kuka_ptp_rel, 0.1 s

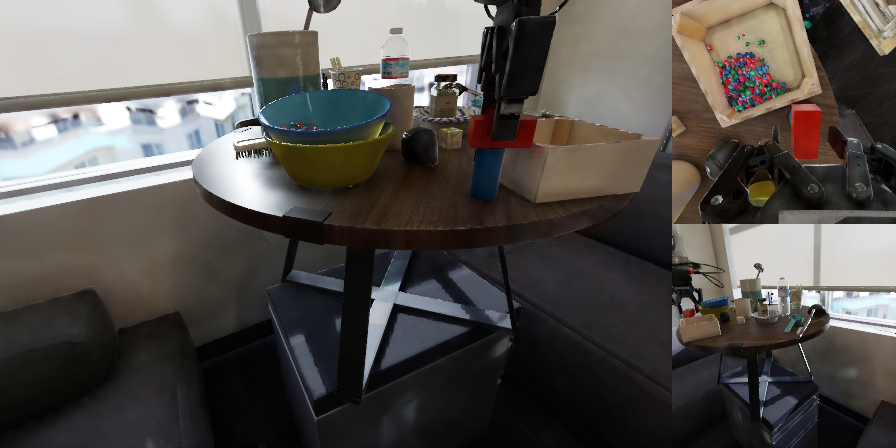R joints 13 -19 7 -138 1 118 -24, 410 148 80, -1 -1 -100, -69 72 0, 64. Camera 213 494 162, 73 -49 -47, -58 -82 -5

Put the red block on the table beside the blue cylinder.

PTP_REL {A1 0.00, A2 0.02, A3 -0.01, A4 -0.06, A5 0.00, A6 0.08, A7 0.00}
GRIP(63.9)
